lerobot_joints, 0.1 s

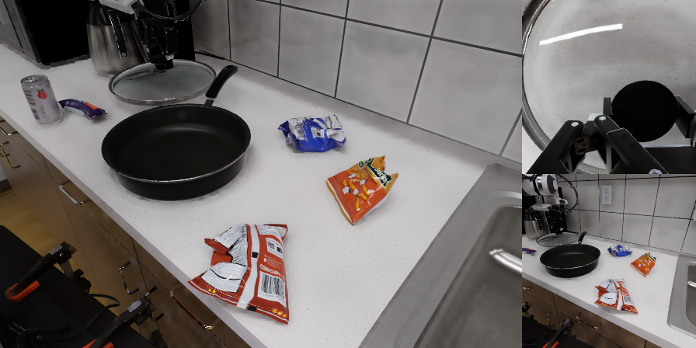R joints 17 42 9 -78 -7 119 34, 671 296 89, -1 -1 -100, 15 99 -1, 59. Camera 57 -428 427, 66 45 -60, 56 -83 1
{"j1.pos": 17.2, "j2.pos": 41.9, "j3.pos": 9.1, "j4.pos": -77.8, "j5.pos": -7.2, "j6.pos": 119.0, "j7.pos": 34.0, "grip.pos": 67}

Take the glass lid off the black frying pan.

{"j1.pos": 17.2, "j2.pos": 43.2, "j3.pos": 9.1, "j4.pos": -77.0, "j5.pos": -7.1, "j6.pos": 119.6, "j7.pos": 33.7, "grip.pos": 22}
